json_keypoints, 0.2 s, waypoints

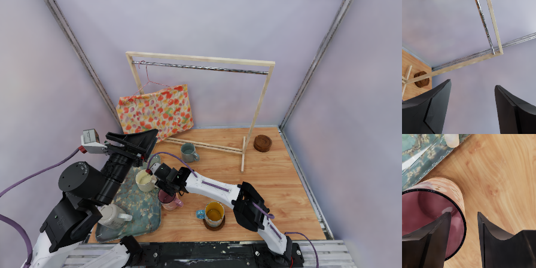R 264 166 108, 33 45 -83, 86 -50 7, 35. L 243 151 527, 95 -29 12, -22 -32 92, 56. Camera -55 1 873, 66 1 -75, -1 -100 -3
{"right": {"points": [224.0, 112.2, 207.3, 240.2, 180.0, 105.9, 287.5, 152.5, 109.9]}, "left": {"points": [128.8, 186.1, 511.9, 234.1, 138.6, 562.0, 251.0, 163.4, 491.8]}}

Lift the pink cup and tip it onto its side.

{"right": {"points": [224.3, 112.7, 204.2, 239.5, 181.3, 103.1, 287.7, 153.9, 106.9]}, "left": {"points": [128.4, 186.6, 512.5, 234.0, 139.5, 562.5, 250.7, 164.3, 492.3]}}
